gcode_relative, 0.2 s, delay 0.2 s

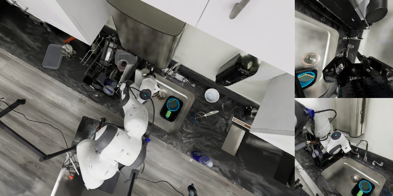R 679 -145 308, 69 7 -72, 72 8 69, 48. Camera 304 -224 1346, 16 5 -99, 31 -95 0

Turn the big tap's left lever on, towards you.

G91 G1 X3.4 Y0.7 Z0.8 A-0.2 B0.0 C-0.2 S48.8
